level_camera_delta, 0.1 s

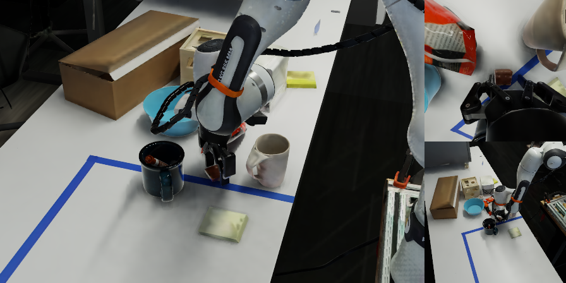R 8 909 1088, 1 100 0, 45 -1 -89, 72. Camera 920, 0 60 80, 100 0 0

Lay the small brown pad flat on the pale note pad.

R500500500500500500460
